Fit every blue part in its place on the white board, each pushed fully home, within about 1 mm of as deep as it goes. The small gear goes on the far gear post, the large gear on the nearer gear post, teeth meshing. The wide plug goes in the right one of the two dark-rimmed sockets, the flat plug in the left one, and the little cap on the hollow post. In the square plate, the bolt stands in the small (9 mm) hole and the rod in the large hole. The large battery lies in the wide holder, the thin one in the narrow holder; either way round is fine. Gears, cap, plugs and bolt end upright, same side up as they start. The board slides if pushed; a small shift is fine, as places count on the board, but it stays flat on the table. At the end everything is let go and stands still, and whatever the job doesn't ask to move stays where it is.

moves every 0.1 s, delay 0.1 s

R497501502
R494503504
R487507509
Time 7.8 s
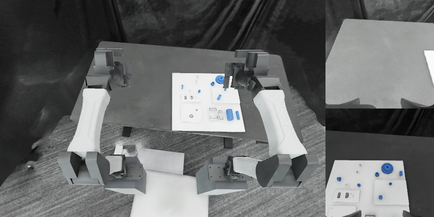C561 R576662369502568574600499498073 L453662370503565576600500495074

R480512514501501501500
R471519520
R468525523500503502500
R474527520499504502500
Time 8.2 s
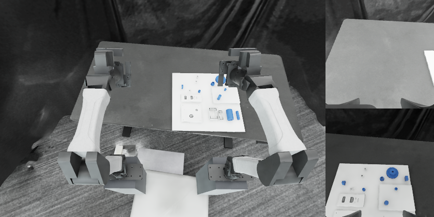C561 R567662374500565576600499500073 L453662370503565576600500495074

R475529519499504502460
R475529520499505502460
R469530522499504502470
R466532523498504502492
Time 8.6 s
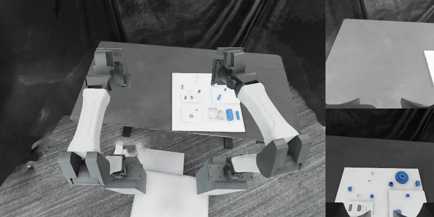C561 R558668380500564577600501500021 L453662370503565576600500495074

R467531523499504502509
R468527524500504502500
R467522526501504503500
R466518528502504503500
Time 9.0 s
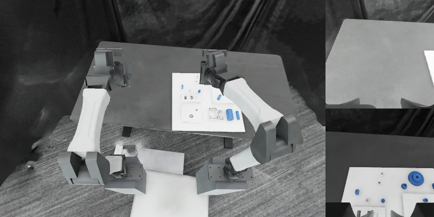C561 R548677386500566575600501499030 L453662370503565576600500495074

R465517529503504503500
R465519527502504503500
R465521526501504503500
R473519521500504503500
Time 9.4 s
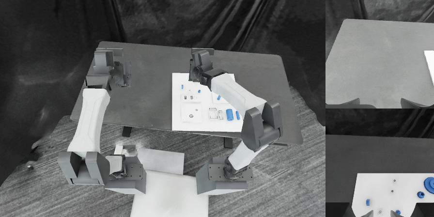C561 R536682394499565576600504498030 L453662370503565576600500495074

R476519518500503502500
R479519516499503502500
R482520513499503501500
R485523509498502500500
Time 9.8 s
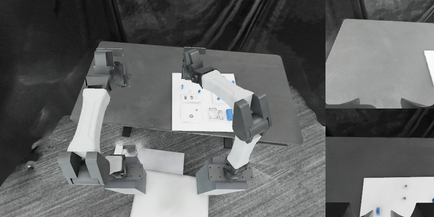C561 R529685400499564577600506497030 L453662370503565576600500495074

R492526504496502499500
R496527502495502498500
R498528501495502498500
R499528500495501498500
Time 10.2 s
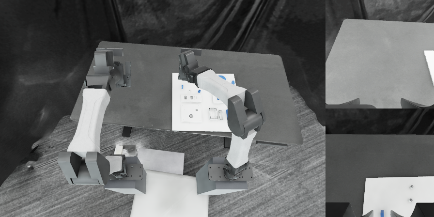C561 R528690401500566575600505496030 L453662370503565576600500495074

R499524500495501498500
R499524500495501499500
R499523499495501499500
R499522499495501499500
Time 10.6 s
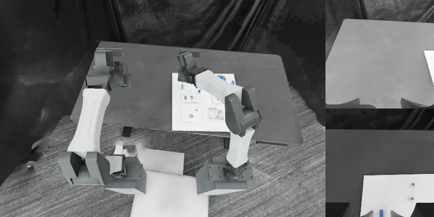C561 R528694401501568573600503495030 L453662370503565576600500495074

R499520499496501499500
R499520499496501499500
R499520499496501499500
R499519499496501499500
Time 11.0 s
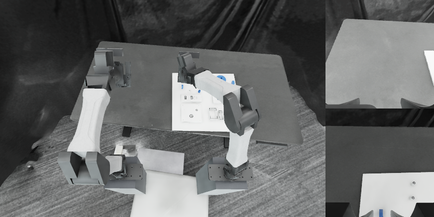C561 R528697401502569572600502495030 L453662370503565576600500495074

R499518499496501499500
R499517499497501499500
R499515499497501499500
R499514499
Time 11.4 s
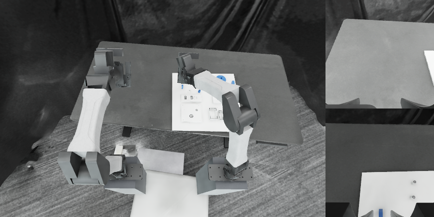C561 R528698401502570572600502495030 L453662370503565576600500495074

R499514499497501499500
R499514499
R499513499
R499512499
R499507499
R499502499
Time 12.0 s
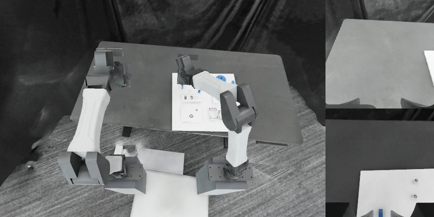C561 R528702401503571570600501494030 L453662370503565576600500495074

hold
hold
hold
hold
